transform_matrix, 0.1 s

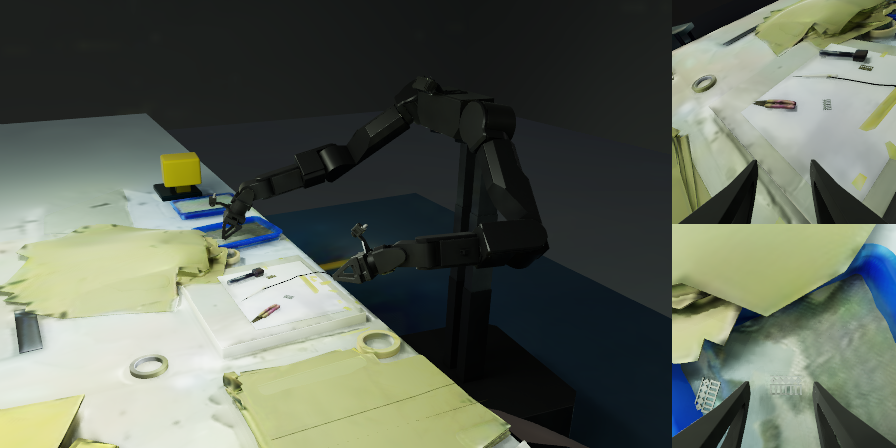R 649 -362 40, 49 -10 -87, -20 -98 0, 49. L 485 314 149, 77 -48 -42, -60 -78 -20, 40. Camera 1006 1677 819, -33 -88 -34, -94 35 0
right matrix: 0.849 -0.201 0.489 0.649 -0.175 -0.980 -0.099 -0.362 0.499 -0.001 -0.867 0.040; gripper: 0.049
left matrix: 0.227 -0.598 0.769 0.485 -0.404 -0.776 -0.485 0.314 0.886 -0.201 -0.418 0.149; gripper: 0.040

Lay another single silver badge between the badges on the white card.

right matrix: 0.853 -0.204 0.480 0.649 -0.176 -0.979 -0.103 -0.363 0.491 0.003 -0.871 0.033
left matrix: 0.227 -0.598 0.769 0.485 -0.405 -0.776 -0.484 0.314 0.886 -0.201 -0.418 0.149; gripper: 0.041
